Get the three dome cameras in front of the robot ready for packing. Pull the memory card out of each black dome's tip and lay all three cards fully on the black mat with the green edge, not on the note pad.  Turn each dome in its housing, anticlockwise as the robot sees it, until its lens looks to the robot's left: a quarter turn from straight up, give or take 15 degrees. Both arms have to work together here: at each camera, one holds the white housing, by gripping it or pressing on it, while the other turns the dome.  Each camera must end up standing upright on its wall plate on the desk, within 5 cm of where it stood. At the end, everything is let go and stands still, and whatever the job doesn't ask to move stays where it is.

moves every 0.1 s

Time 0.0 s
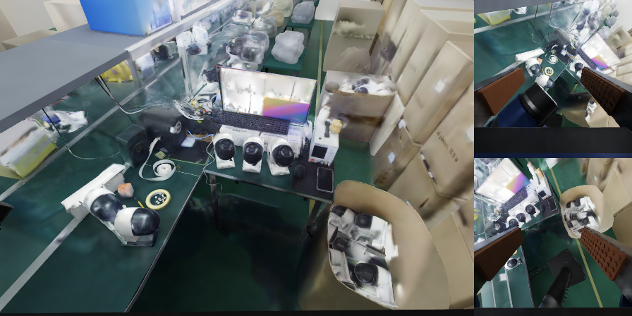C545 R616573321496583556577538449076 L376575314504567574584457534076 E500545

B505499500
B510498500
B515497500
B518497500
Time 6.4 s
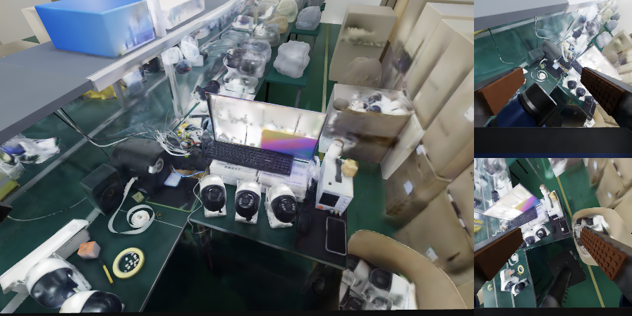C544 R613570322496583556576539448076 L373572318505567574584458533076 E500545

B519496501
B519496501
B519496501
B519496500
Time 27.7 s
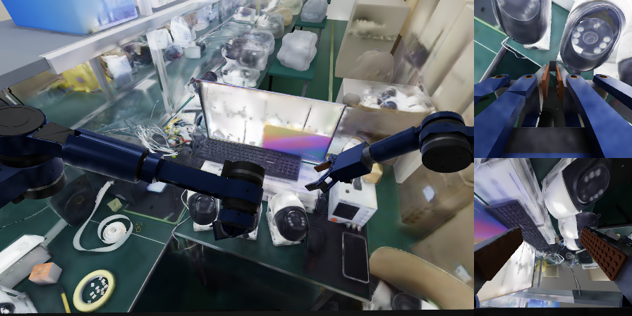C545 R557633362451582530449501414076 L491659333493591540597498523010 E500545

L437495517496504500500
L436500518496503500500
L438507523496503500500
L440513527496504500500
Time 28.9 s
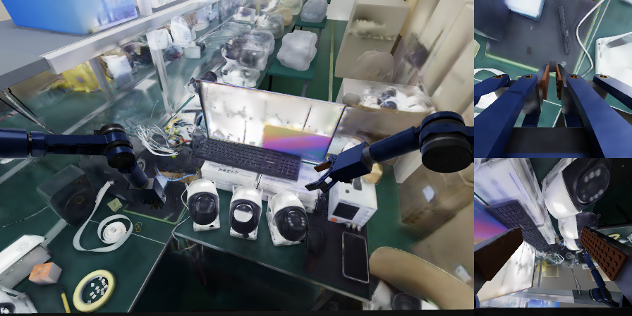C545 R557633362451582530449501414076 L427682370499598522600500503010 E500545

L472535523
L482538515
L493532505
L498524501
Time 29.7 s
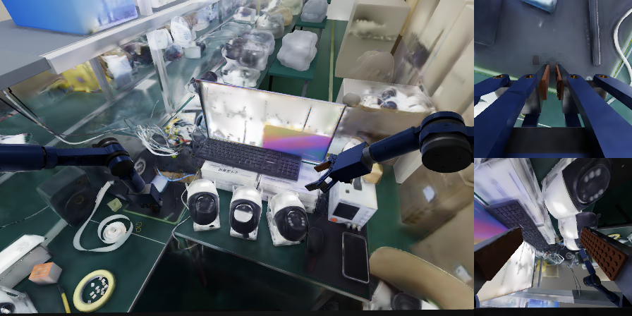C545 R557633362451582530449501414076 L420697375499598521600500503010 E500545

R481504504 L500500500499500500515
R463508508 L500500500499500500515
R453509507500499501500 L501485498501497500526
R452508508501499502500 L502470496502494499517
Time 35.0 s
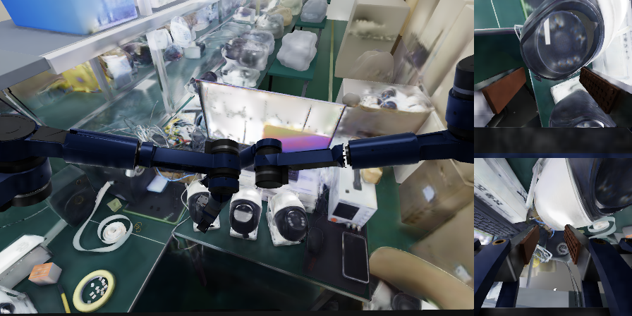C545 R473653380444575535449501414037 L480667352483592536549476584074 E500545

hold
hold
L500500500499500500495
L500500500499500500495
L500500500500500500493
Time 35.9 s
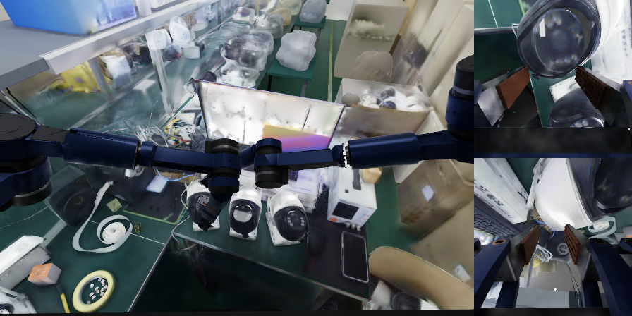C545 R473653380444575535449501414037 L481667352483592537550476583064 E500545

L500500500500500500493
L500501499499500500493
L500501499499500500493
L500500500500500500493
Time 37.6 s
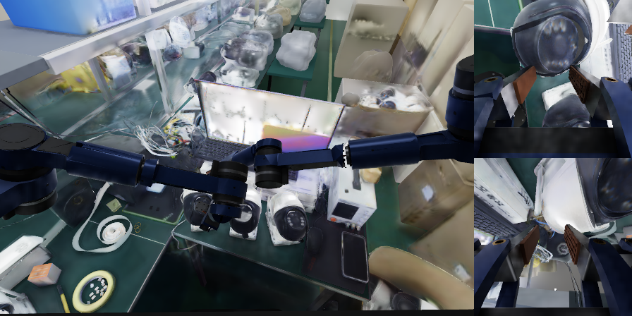C545 R473653379444575535449501414037 L478665352480583552539459582049 E500545

L498498499507494496500
L497498499507494496500
L497498500507495496500
L497499499506495495500
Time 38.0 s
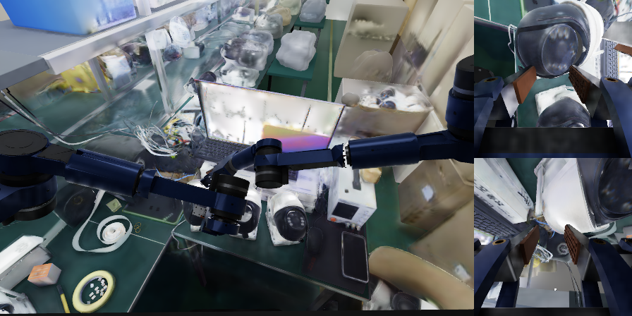C545 R473653379444575535449501414037 L477664352480579559529448580049 E500545

L497499499505494494500
L497499499505494494500
L496499500505494494500
L496499500504494493500
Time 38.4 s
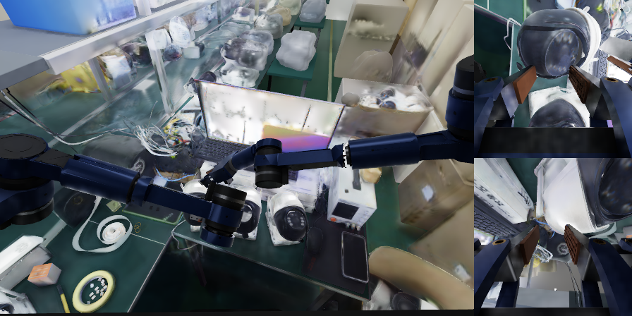C545 R473653379444575535449501414037 L476663352482576563516439578049 E500545

L496499500504494493500
L496499500504494493500
L496499499503494492500
L495499499503494492500
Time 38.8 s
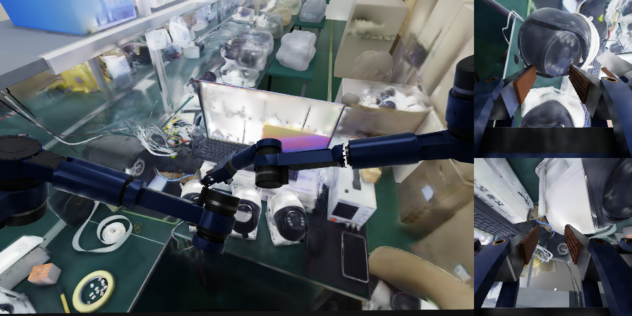C545 R473653379444575535449501414037 L475663352485574565501434575049 E500545

L495500500503494493500
L496501499502494493500
L497500499501497495527
L499500500500500499527
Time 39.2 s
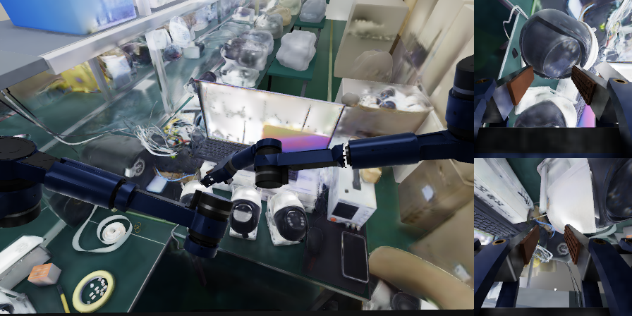C545 R473653379444575535449501414037 L473663351486574566491432573063 E500545

L499500500500500500519
hold
hold
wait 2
L503500500499504505500
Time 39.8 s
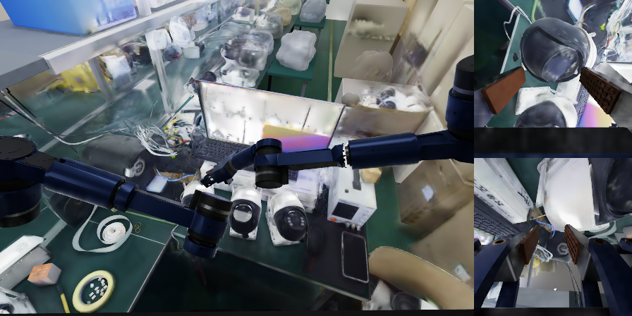C545 R473653379444575535449501414037 L473663351486574566493433574074 E500545

L505500500497507509500
L506501500496507510500
L506501500496508510500
L507501500496508509500
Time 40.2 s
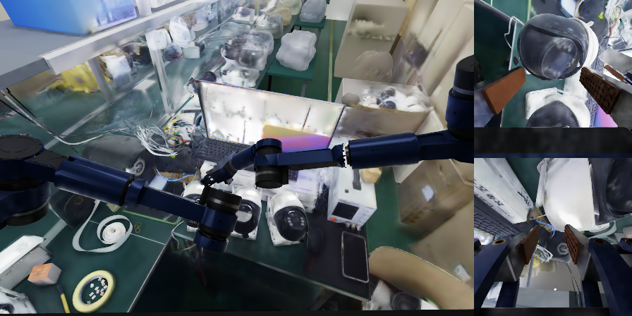C545 R473653379444575535449501414037 L475663351482575563512438577074 E500545

L506501501495507509500
L505502501494507508500
L504503501494508508500
L503504502493508507500
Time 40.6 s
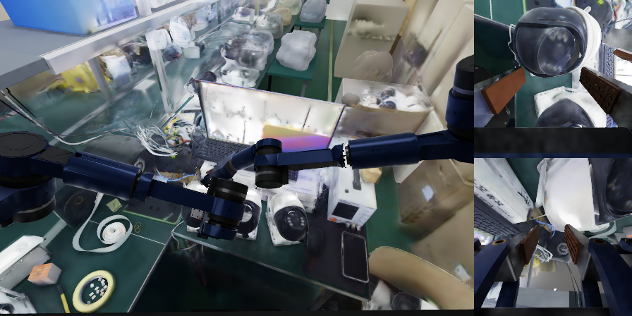C545 R473653379444575535449501414037 L477664352480579558529448580074 E500545

L503504502492507507500
L501502502496504504500
hold
hold
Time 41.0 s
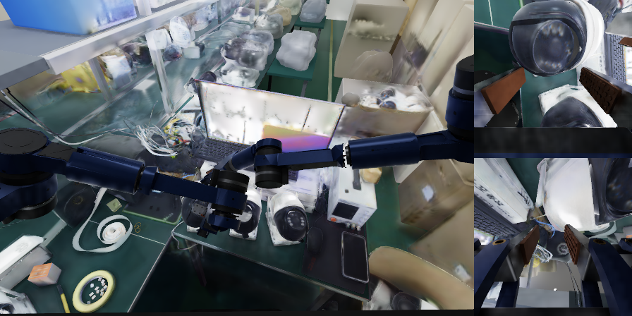C545 R473653379444575535449501414037 L477665352479581555535454581074 E500545

hold
hold
R498498499500500500539 L500501495494507501500
R496496498500500500539 L499501490488514502500
R495497497500500500528 L497500491487516502500
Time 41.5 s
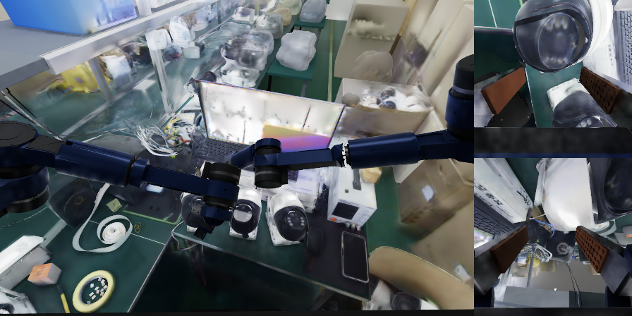C545 R472653379444575534448501414069 L478666349485587548547464580074 E500545

R495498496500500500510 L496500492487516502500
R495500496 L496501492488515502500
R495502496 L496501493489513501500
R496502497 L497501494491510501500
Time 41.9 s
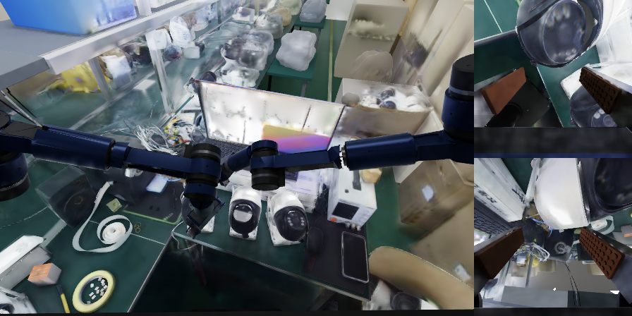C545 R469652377443575534449501414074 L477666345492594534565479573074 E500545

L498500496493509501500
L499500496495506501500
L499500498497503501500
hold
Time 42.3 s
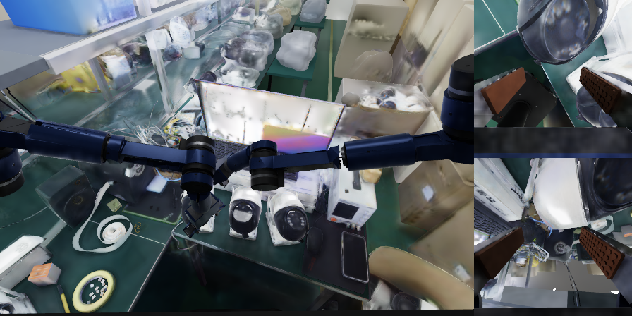C545 R469652377443575534449501414074 L476666343494596528571484569074 E500545

hold
hold
hold
R500505501500500500495 L496502505
R500508501500499500495 L493504509
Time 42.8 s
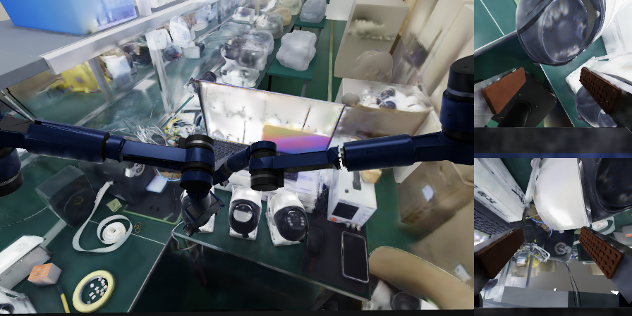C545 R469654377444575534449501414072 L476666345494596528571484568074 E500545

R500506500500499500495 L491505511
R500502500500500500495 L491505510
R500500500500500500495 L495503506
R500500500500500500495 L499501502
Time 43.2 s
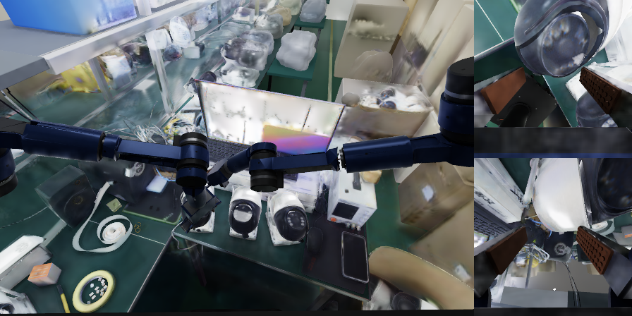C545 R469654377443575534449500414067 L473668348494596528571484569074 E500545

R500500500500500500495
R500501500500500500495
R500501500500500500495
R500500500500500500495
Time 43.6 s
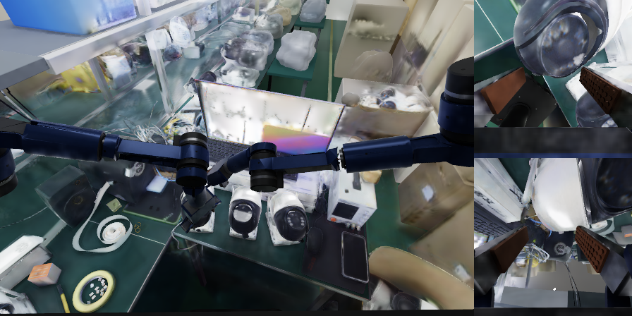C545 R469654377443575534449500414064 L473668348494596528571484569074 E500545

R500500500500500500495
R500501500500500500495
R500501500500500500509
hold
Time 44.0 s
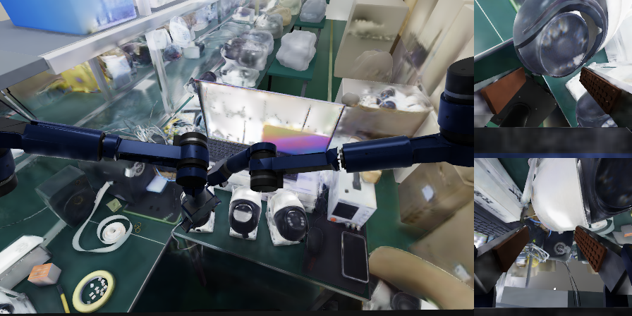C545 R469654377443575534449500414063 L473668348494596528571484568074 E500545

hold
L500500500500499499495
L500500500500499499495
L499500500500500500493
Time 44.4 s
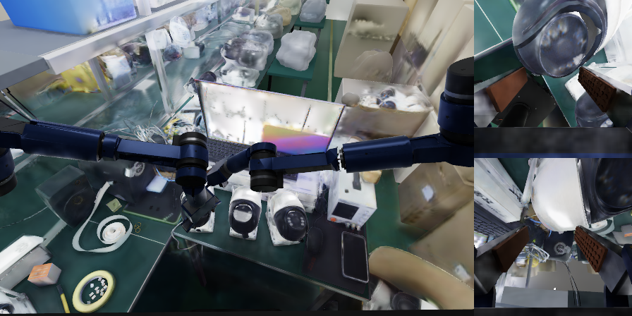C545 R469654377443575534449500414063 L473668348494596528571484569070 E500545

L500500500500500500493
L500500500500500500493
L500501500500500500493
L500501500500500500493
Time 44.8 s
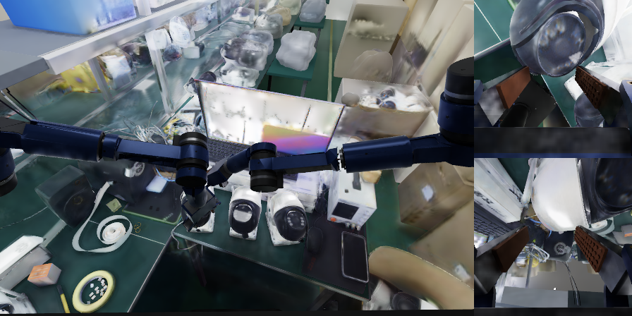C545 R469654377443575534449500414063 L474668348495596529572483568063 E500545

L500500499500500500493
L499500500500499500493
L499500500500499500493
L500500499500499500493
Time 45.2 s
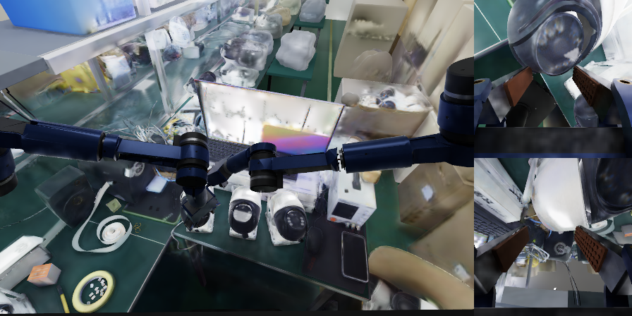C545 R468654377443575534449500414063 L474668348495596529572483568057 E500545

L500500500500500500493
L499500500500500500493
L499501500500499500493
L499501500500499500494
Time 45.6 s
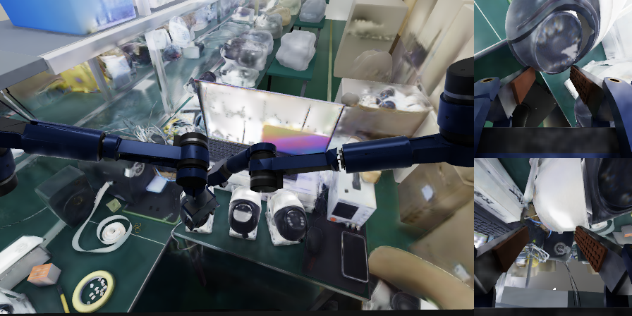C545 R468654377443575534449500414063 L474668348495596529572484568051 E500545

L499500501
hold
hold
L499500500506498499500
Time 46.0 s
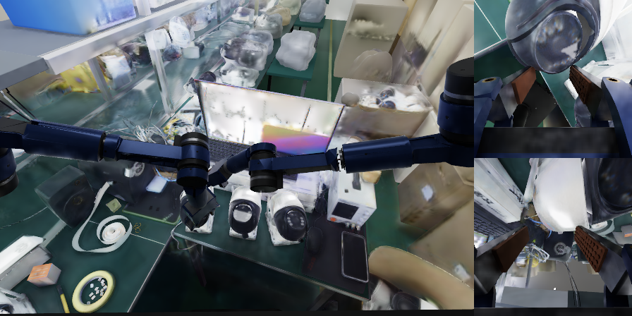C545 R468654377443575534449500414063 L474668348495595530571482568050 E500545

L497499501512496499500
L497498501513496499500
L498497501512495498500
L498497500511495497500
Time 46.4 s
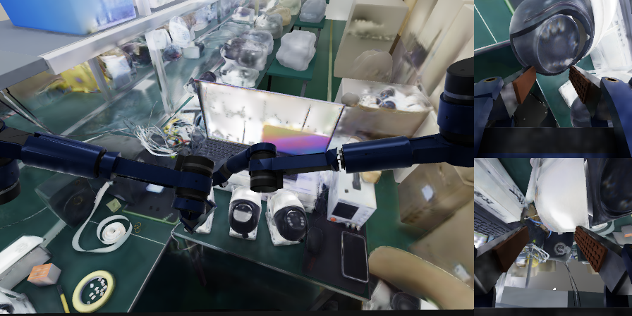C545 R469654377443575534449500414063 L473666348494588547565468569049 E500545

L498498500509495497500
L497499500508495496500
L498498500508494495500
L497498500507494494500
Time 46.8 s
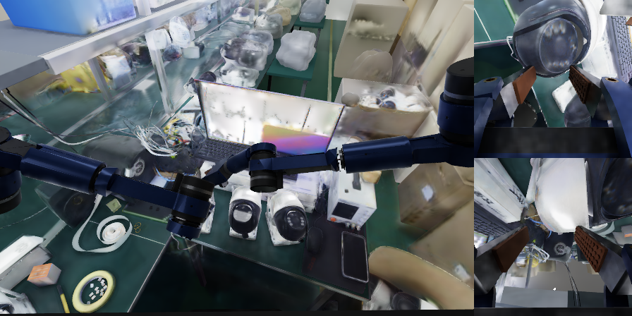C545 R469654377443575534449500414063 L472665349495582557557456569049 E500545

L497498500506494494500
L496499501505494494500
L496499501504494493500
L496499500503494492500
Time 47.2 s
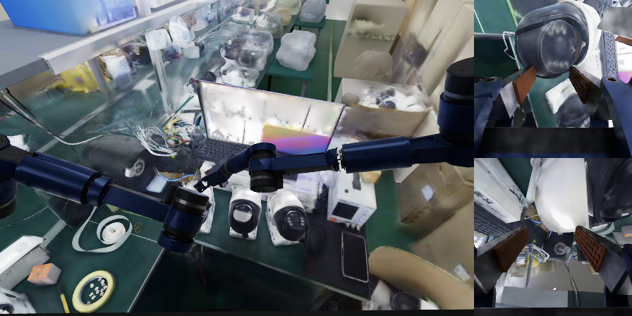C545 R469654377443575534449500414063 L471664349498578563546445570049 E500545

L495498500503493493500
L495499501503493493500
L495499501503493492500
L494499501502493492500
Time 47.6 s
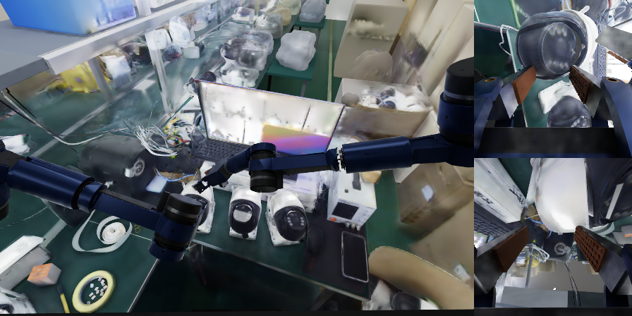C545 R469654377443575534449500414063 L470663349501575566533437571050 E500545

L494500501502494492500
L495500501501493491500
L494500500500493491500
L493500501500493491500
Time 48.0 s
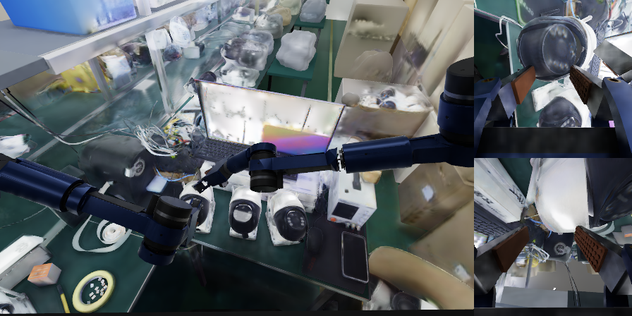C545 R469654377443575534449500414063 L469662350505573568518433572051 E500545

L493501501500493492500
L495501500500496495525
L497502500500498499525
L497502501500499500516
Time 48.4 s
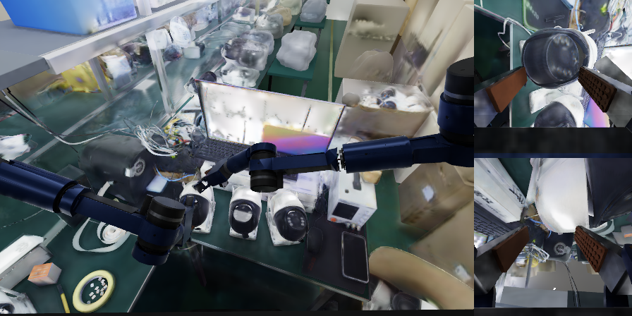C545 R469654377443575534449500414063 L466663350504574568510432573073 E500545

hold
hold
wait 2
L502500499500503505500
L504500499500507510500
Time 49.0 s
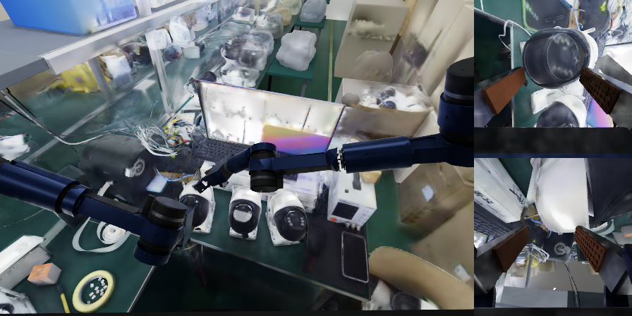C545 R469654377443575534449500414063 L466663350502574567516433573074 E500545

L507501498499508510500
L507501499498508510500
L506501499498508510500
L506501500498507510500
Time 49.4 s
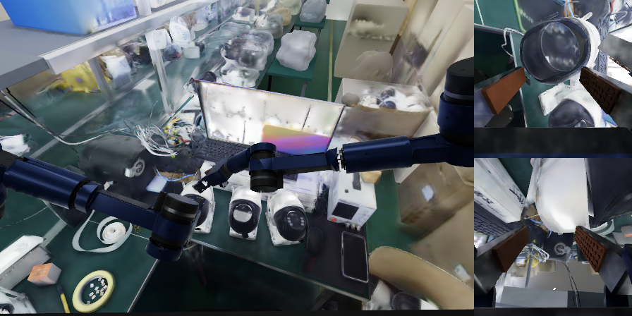C545 R469654377443575534449500414063 L468664349499576565534439572074 E500545

L505503500497508510500
L505503500496508509500
L504503501495507509500
L504504502494507509500
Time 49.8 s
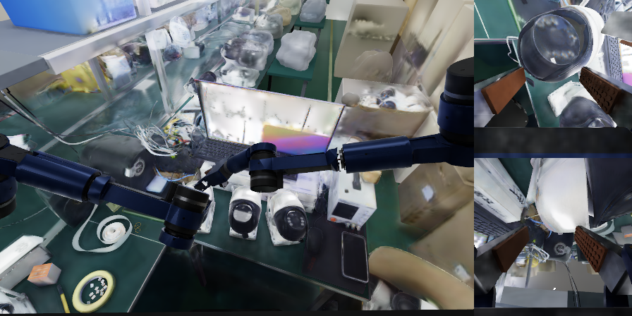C545 R469654377443575534449500414063 L470665349494580560551451570074 E500545

L502502502497504504500
hold
hold
hold
